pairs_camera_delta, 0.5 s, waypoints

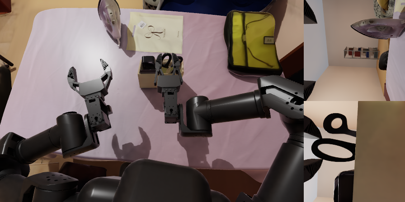R 57 -170 693, -2 -93 37, -100 4 5, 37. L -233 -145 647, -31 -90 31, -95 30 -8, 94. Camera 852, 0 -29 -96

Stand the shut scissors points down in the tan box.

R: position x=-1 y=+8 z=+25 rotation rx=+0.1 ry=-0.1 rz=+0.1 grip=-37 | L: rotation rx=+0.0 ry=+0.0 rz=+0.0
